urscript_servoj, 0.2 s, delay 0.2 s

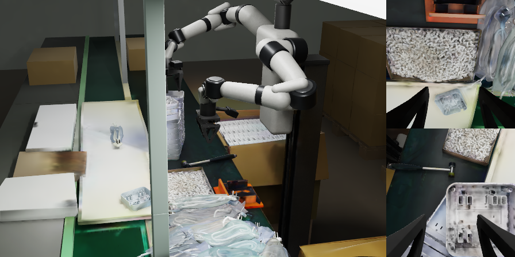R joints -42 80 -43 -119 14 1 -74, 377 -207 320, -13 45 -88, 95 30 1, 55. L joints -4 74 -6 -140 -24 -50 -91, 316 191 259, 1 1 -100, -3 100 1, 55. Camera 679 1745 944, -18 -91 -38, -98 20 0
servoj([-0.7261, 1.3930, -0.7559, -2.0716, 0.2506, 0.0093, -1.2895]) # right
rq_move(99) # right
servoj([-0.0730, 1.2962, -0.1021, -2.4479, -0.4184, -0.8724, -1.5940]) # left
rq_move(99) # left

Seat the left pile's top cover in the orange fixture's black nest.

servoj([-0.7177, 1.3967, -0.7587, -2.0750, 0.2414, 0.0016, -1.2738]) # right
rq_move(199) # right
servoj([-0.1155, 1.3829, -0.1457, -2.3992, -0.4433, -0.7915, -1.4670]) # left
rq_move(200) # left
